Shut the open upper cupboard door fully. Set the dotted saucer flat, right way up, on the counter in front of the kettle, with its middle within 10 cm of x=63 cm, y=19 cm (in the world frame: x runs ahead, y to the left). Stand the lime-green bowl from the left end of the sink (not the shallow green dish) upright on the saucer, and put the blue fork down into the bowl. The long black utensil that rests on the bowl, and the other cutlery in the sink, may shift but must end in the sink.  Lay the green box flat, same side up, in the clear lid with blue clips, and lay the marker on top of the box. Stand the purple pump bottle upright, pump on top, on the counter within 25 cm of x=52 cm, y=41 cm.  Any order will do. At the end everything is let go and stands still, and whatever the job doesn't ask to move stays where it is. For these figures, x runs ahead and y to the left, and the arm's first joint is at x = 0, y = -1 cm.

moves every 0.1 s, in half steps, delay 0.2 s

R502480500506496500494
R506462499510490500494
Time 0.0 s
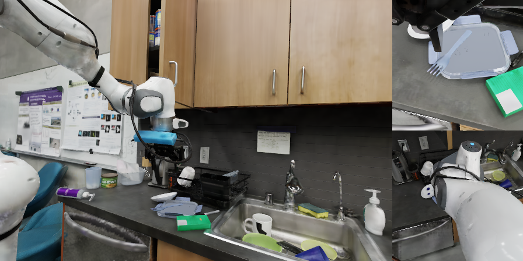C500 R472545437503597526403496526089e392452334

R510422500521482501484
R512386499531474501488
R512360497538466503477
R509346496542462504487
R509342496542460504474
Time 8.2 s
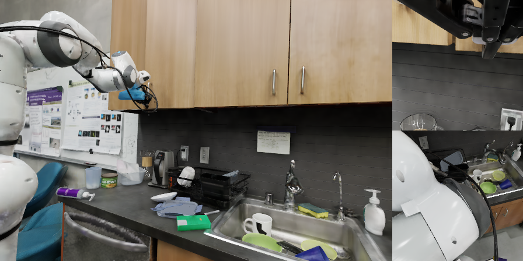C500 R427470539520559579403500524000e397453374

R507500519
R507500519
R506500517
R507500519
R505498519
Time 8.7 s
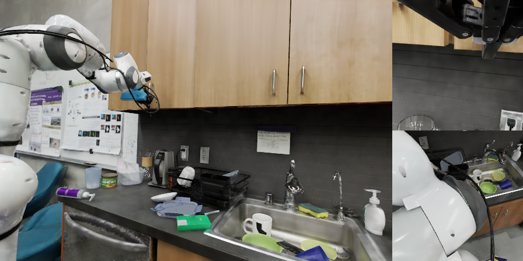C500 R429470541520559579403500524000e399454377

R504498517
R505498519
R503500522
R503500520
R503500520
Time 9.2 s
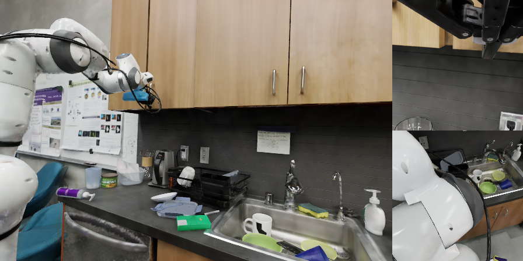C500 R430470544520559579403500524000e400455380

R503500522
R500500518
R501498520
R502498524
R502500526
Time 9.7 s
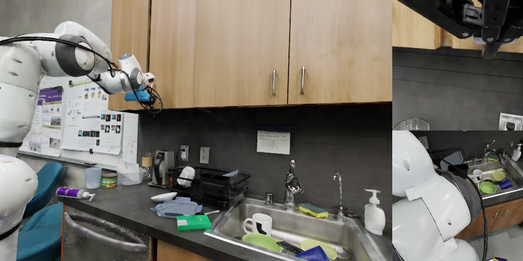C500 R432470546520559578403500524000e401456382

R500500500500500500500
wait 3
R489500480
R480500460
R464512437496502501514
R449522418492504502513
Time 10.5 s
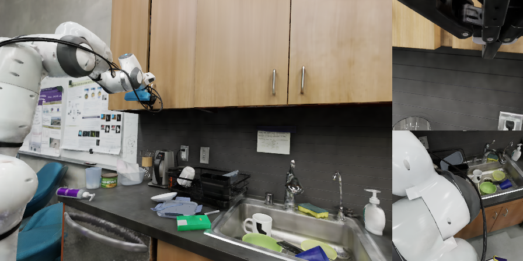C500 R432470546520560577403501525000e401456382

R455522427493504504510
R454534431489506505519
R455544435487508505518
R454554439483510506536
R455554443483510504527
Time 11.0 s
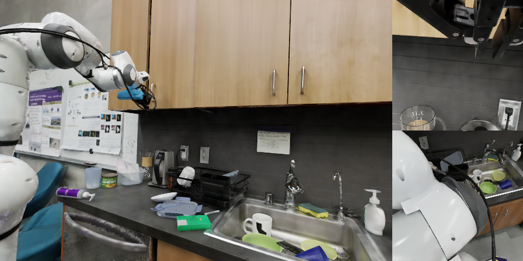C500 R425472538521564574404500527018e397454375

R466540453488508503518
R471534458490508502526
R476530461490506502518
R476528463490506502517
R477524467492504502507
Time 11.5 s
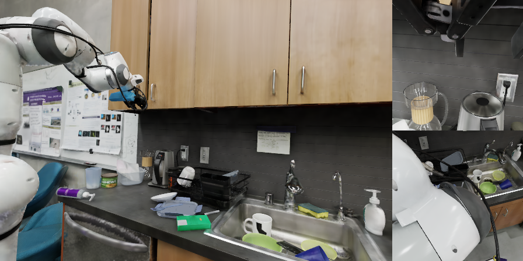C500 R419480532523571567405500532055e395453371

R478520468494504500500
R483516473
R483516473496502499508
R483516473496502501508
R481518472496502501505
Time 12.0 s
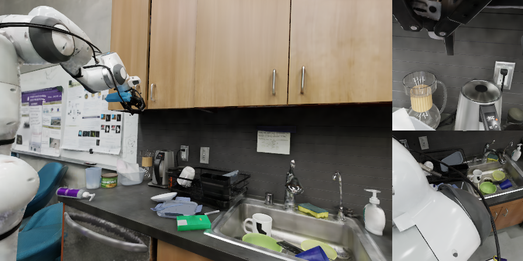C500 R417483529524574563406500535069e394452370

R483516473
R486512477
R488508478
R491506482
R491506482
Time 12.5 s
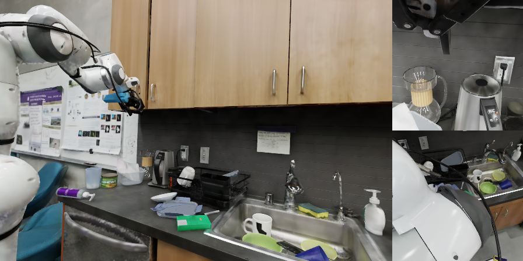C500 R415485527524575562407500536075e393452369

R491506482
R492504484
R495502489
R500500494
hold
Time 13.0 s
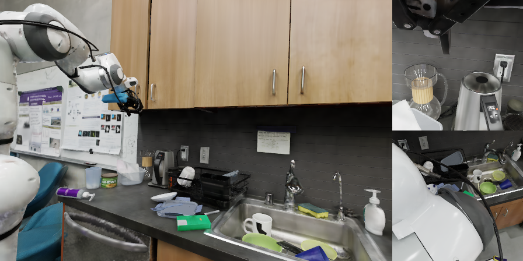C500 R414486526524575561407501536075e392452368

hold
R500500506
R498500507
R498500507
R498500507
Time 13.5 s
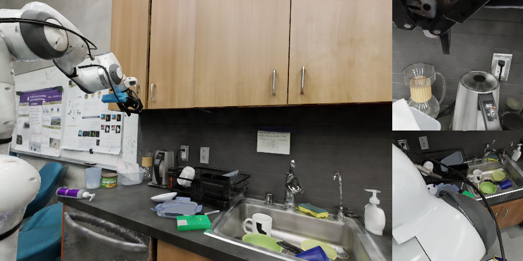C500 R414486524525575561407501536075e392451367

R500500506
R500500506
R500500506
R500500506
R499500504
R499500504
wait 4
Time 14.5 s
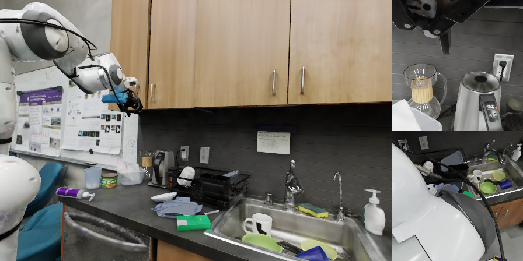C500 R414486525524575562407501536075e392452367

R496504501499502504500e501500504
R484520504497506513500e504502509
R467546506496512526500e506504517
R445576510494522541500e508506525
R424604509489530554500e508508533
R406628503483538564500e508510539
R390646497476546570500e505512544
R377658487469554576500e501514547
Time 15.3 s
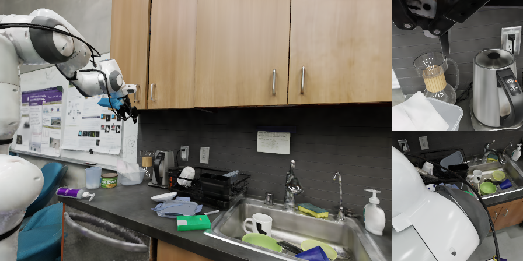C500 R405497527513580558413481546075e393452371

R367664478463560575500e498516550
R360666467457566575500e492518551
R357664455451570570500e486520551
R357658447448570564500e481520548
R363648439444570557500e478520545
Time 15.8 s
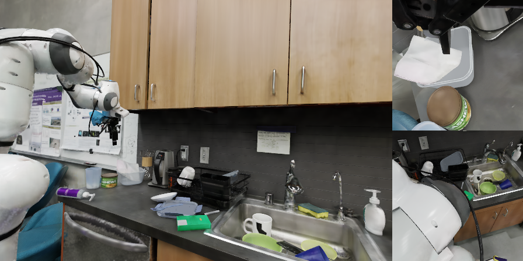C500 R380527526488590541451458577075e393456381

R372636435445568551500e475520541
R387620433445564543500e476520537
R401602434449558535500e477518531
R419582440453550528500e479514524
R439560447462540520500e482510517
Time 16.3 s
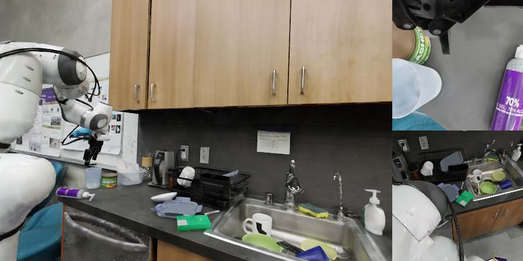C500 R354556517468592521502478598075e389460390

R461538458470528514500e487506507
R478516470482516509500e494502501
R490502478487508505500
R497496480490504502500
R498494482492502502500
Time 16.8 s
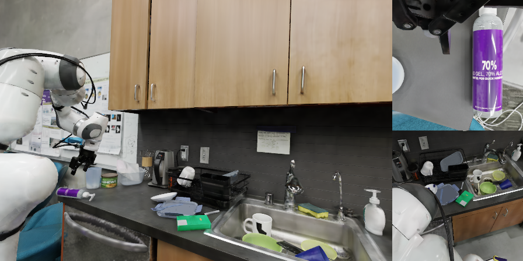C500 R344567512462591513523496597075e386462394

R498494482492502502500
R496494483492502502500
R496492484494500501500
R498490490
R499490494
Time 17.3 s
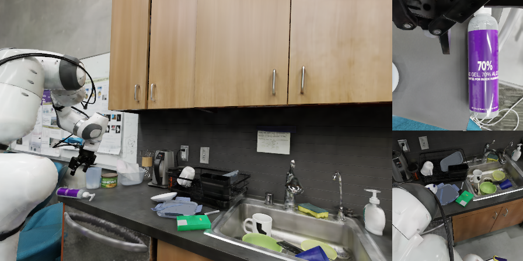C500 R344567510461592511525499597075e386462394

R500494498
hold
hold
hold
hold
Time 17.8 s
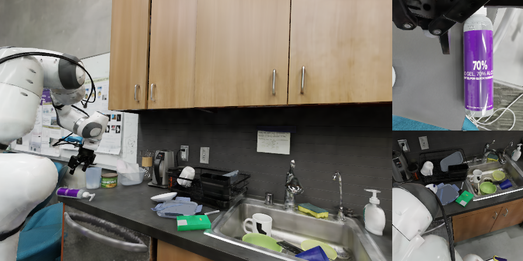C500 R343566509461592509524500597075e386462394

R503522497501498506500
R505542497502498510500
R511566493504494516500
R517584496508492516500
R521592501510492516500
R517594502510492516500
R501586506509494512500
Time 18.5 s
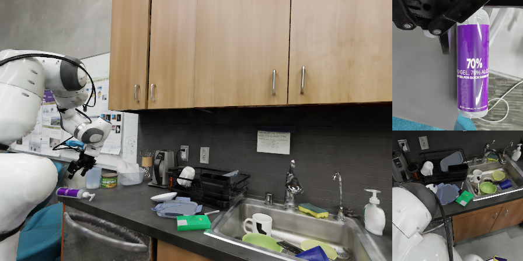C500 R344573507453588508523503597075e387463396

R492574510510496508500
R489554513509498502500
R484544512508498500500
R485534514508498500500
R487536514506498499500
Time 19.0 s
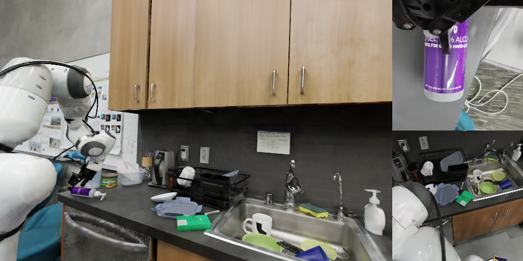C500 R343586506446584508521504598075e388467402

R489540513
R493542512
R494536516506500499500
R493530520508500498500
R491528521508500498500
